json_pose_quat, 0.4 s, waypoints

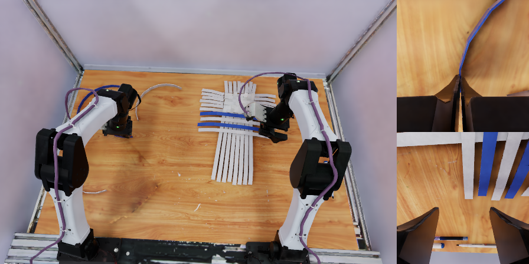R 412 -325 66, -6 19 -98, 99 -12 -8, 69. L 404 246 21, -5 34 -94, 100 10 -1, 1. Camera 49 -48 855, 41 1 -91, 2 -100 0
{"right": {"position": [0.412, -0.325, 0.066], "rotation": [0.089, -0.747, -0.657, -0.041], "gripper": 0.069}, "left": {"position": [0.404, 0.246, 0.021], "rotation": [0.134, -0.662, -0.729, -0.112], "gripper": 0.001}}

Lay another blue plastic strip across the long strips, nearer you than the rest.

{"right": {"position": [0.401, -0.277, 0.080], "rotation": [0.156, -0.760, -0.623, -0.100], "gripper": 0.070}, "left": {"position": [0.406, 0.242, 0.083], "rotation": [0.125, -0.687, -0.699, -0.154], "gripper": 0.000}}
